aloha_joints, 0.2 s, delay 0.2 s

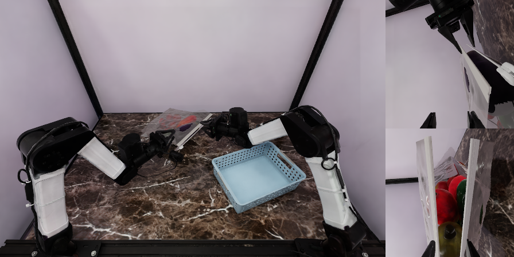R joints 34 131 79 37 -26 83, 493 -34 110, 55 81 -23, -14 -19 -97, 30. L joints -37 111 38 74 5 103, 380 99 154, 75 -66 0, 15 17 -97, 30. Camera -180 8 658, 77 1 -64, 0 -100 -1
[-0.642, 1.937, 0.655, 1.290, 0.086, 1.805, 0.31, 0.594, 2.280, 1.373, 0.640, -0.450, 1.456, 0.32]

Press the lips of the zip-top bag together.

[-0.643, 2.005, 0.709, 1.249, 0.085, 1.803, 0.26, 0.594, 2.281, 1.373, 0.640, -0.448, 1.456, 0.18]
